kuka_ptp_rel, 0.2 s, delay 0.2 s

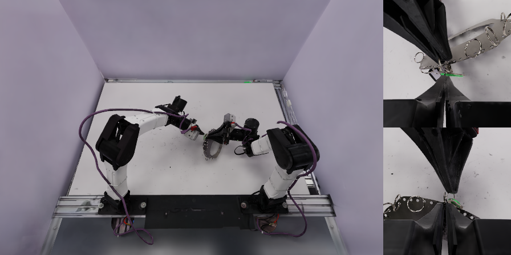R joints 12 104 29 65 -67 -5, 298 -83 100, 18 98 -7, 98 -18 -7, 2. L joints -32 114 78 -25 61 92, 311 -45 102, -28 -85 -44, -72 49 -49, 2. Camera -110 11 854, 52 -1 -86, -1 -100 0

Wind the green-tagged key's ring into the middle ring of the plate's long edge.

R: PTP_REL {A1 -0.02, A2 0.02, A3 -0.24, A4 0.15, A5 -0.19, A6 0.08}
R: GRIP(0.0)
L: PTP_REL {A1 0.00, A2 0.00, A3 -0.07, A4 0.11, A5 0.00, A6 -0.01}
L: GRIP(0.0)
